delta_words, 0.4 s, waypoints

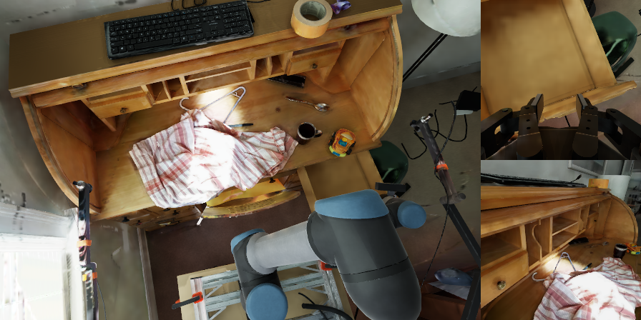R 521 1057 203, 8 94 34, 99 -5 -9, 42. Camera 1260, 0 94 33, 100 0 0

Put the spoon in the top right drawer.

R left 88 up 70 away 124 tipnear 9 cw 27 tipleft 6 close 10
